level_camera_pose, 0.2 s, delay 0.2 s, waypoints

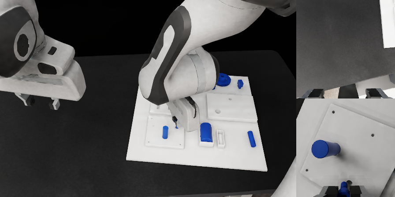R 84 662 563, 4 98 -17, -35 17 92, 11. L -226 453 436, 0 100 0, 98 0 -18, 43. Camera 710, 0 71 70, 100 0 0
R521666391504598483465517592011 L443613359500600500598500482043

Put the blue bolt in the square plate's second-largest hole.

R521667391506599484466517592000
